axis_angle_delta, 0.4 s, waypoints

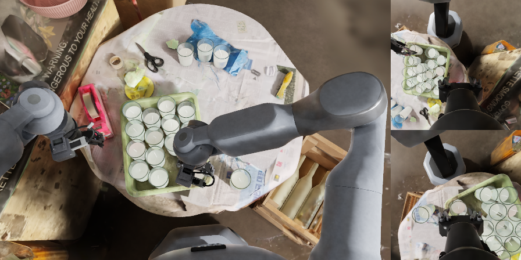R 338 -1 82, 0 0 -100, 38 92 0, 77. L 404 314 211, 0 0 -100, -25 97 0, 77. Camera 130 19 1038, 35 -3 -94, -10 -100 0

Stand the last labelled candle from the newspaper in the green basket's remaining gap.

right position: -0.1 -0.6 2.9; rotation: 0.22 -0.97 -0.11 0.1; gripper: 7.7
left position: 0.0 0.0 0.0; gripper: 7.7
